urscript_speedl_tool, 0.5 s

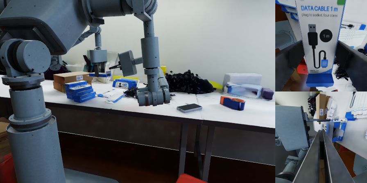R -180 144 1139, -87 27 40, 24 96 -14, 0. L -270 196 1179, 0 100 0, 42 0 91, 62. Camera 382, 0 26 96, 100 0 0

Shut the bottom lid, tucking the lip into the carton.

speedl(in_tool([-0.001, -0.010, 0.052, -0.26, -0.01, 0.00]), a=5) # right
rq_move(255) # right
speedl(in_tool([0.000, 0.000, 0.000, 0.00, 0.00, 0.00]), a=5) # left
rq_move(116) # left
